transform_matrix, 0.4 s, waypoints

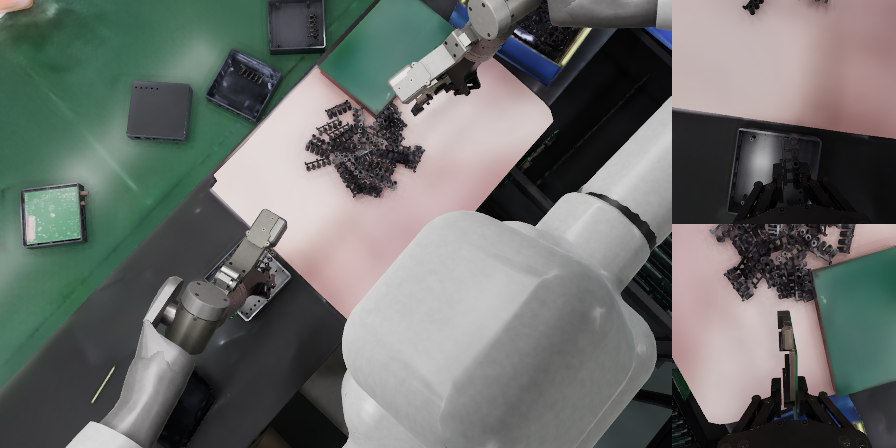R 270 -346 158, 9 9 -99, 98 -21 7, 14. L 290 80 97, 7 -40 -91, -98 -19 0, 16. Camera 132 68 1154, 11 -12 -99, -73 -68 0
right matrix: 0.200 0.976 0.089 0.270 0.974 -0.208 0.089 -0.346 0.105 0.069 -0.992 0.158; gripper: 0.014
left matrix: 0.178 -0.981 0.074 0.290 -0.897 -0.192 -0.398 0.080 0.405 0.005 -0.914 0.097; gripper: 0.016

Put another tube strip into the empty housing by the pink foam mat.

right matrix: 0.200 0.976 0.086 0.269 0.974 -0.207 0.090 -0.346 0.105 0.066 -0.992 0.158; gripper: 0.000
left matrix: 0.106 -0.994 0.041 0.285 -0.910 -0.113 -0.400 0.122 0.402 0.005 -0.916 0.097; gripper: 0.000
